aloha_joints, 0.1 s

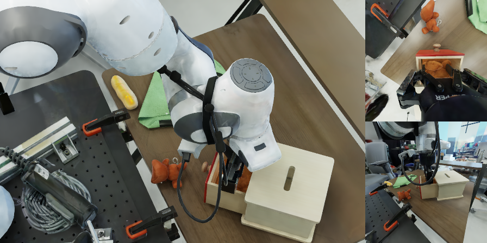R joints -9 24 -2 -132 -1 157 30, 512 -94 70, -1 0 -100, 64 77 0, 70. Camera 179 -639 1265, 20 50 -85, 93 -36 1
[-0.154, 0.414, -0.032, -2.311, -0.015, 2.733, 0.524, 0.80]

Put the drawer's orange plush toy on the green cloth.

[-0.154, 0.413, -0.032, -2.311, -0.016, 2.740, 0.523, 0.80]
